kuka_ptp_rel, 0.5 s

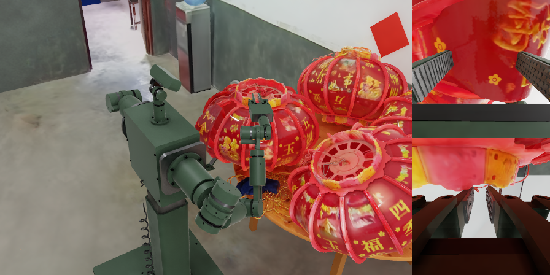R joints 146 -113 55 83 30 -51 -3, 603 123 431, 50 87 -6, -87 50 -2, 19. L joints -84 -114 69 -36 -144 109 94, 424 220 118, 67 -5 74, -73 9 68, 85. Torso joints 92. Base. Head 0 34. Camera -431 -1134 1298, 43 71 -56, 86 -52 0

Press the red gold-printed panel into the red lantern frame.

R: PTP_REL {A1 -0.14, A2 -0.01, A3 -0.09, A4 -0.09, A5 -0.06, A6 -0.25, A7 0.30}
R: GRIP(20.0)
L: PTP_REL {A1 4.42, A2 -2.06, A3 0.50, A4 -9.19, A5 0.62, A6 -5.28, A7 -3.12}
L: GRIP(84.8)
SET_base({forward 0.0, left 0.0, turn_left -0.04})
